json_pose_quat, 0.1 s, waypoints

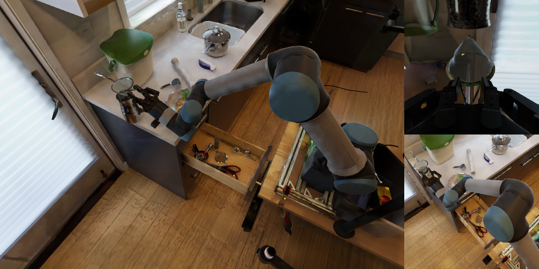R 846 252 228, 93 -1 38, 1 100 -1, 32. Camera 266 684 853, 29 -50 -81, -86 -50 0
{"arm": {"position": [0.846, 0.252, 0.228], "rotation": [0.830, -0.002, 0.557, -0.008], "gripper": 0.032}}

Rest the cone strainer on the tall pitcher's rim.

{"arm": {"position": [0.848, 0.250, 0.225], "rotation": [0.830, -0.001, 0.557, -0.010], "gripper": 0.000}}
